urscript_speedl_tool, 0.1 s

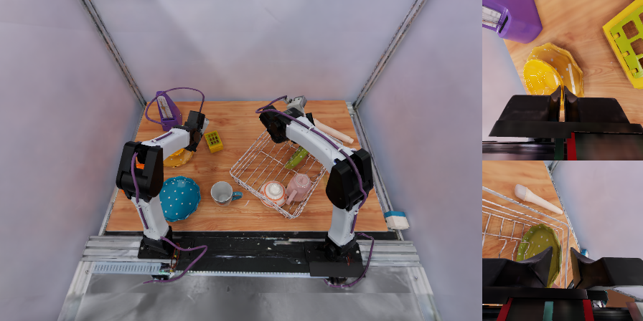R 258 651 492, 76 40 51, 62 -66 -41, 42. L -266 800 550, -33 79 53, 83 50 -23, 5. Camera 855, -1 86 51, 100 2 0

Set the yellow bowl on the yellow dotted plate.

speedl(in_tool([0.000, 0.004, 0.002, 0.01, -0.02, -0.02]), a=5) # right
rq_move(137) # right
speedl(in_tool([0.004, 0.002, 0.001, 0.00, 0.00, 0.00]), a=5) # left
rq_move(255) # left
